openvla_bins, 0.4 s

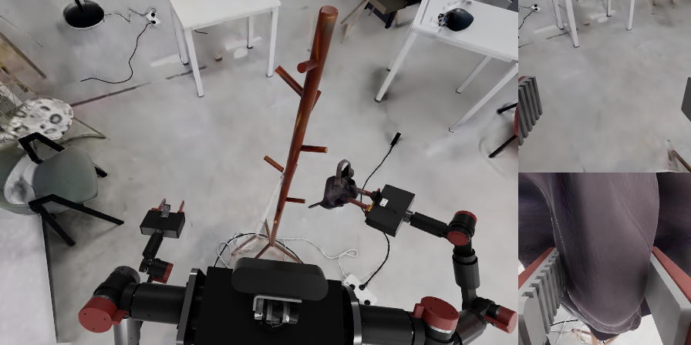R 312 75 915, -75 -33 57, 60 -70 38, 36. L -353 126 1152, 8 -60 80, 99 11 -1, 70. Camera 2012, 3 -49 -87

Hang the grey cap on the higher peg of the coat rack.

110 91 70 128 127 128 97 128 128 128 128 128 128 255
